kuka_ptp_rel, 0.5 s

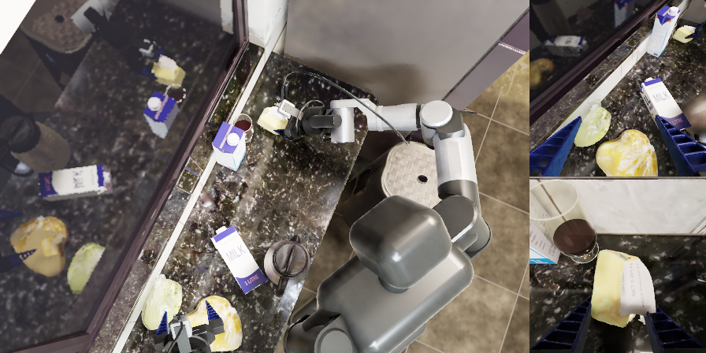R joints -67 -55 76 -84 -55 28 -56, 558 -139 53, 61 36 -71, 50 -87 -1, 61. L joints 66 50 70 -131 124 52 137, 240 419 285, 75 -29 -59, -39 -92 -4, 103. Camera 159 244 1541, 18 -15 -97, -61 -79 1

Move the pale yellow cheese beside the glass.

R: PTP_REL {A1 -3.83, A2 7.92, A3 1.71, A4 13.13, A5 -8.50, A6 -1.69, A7 -7.63}
R: GRIP(22.7)
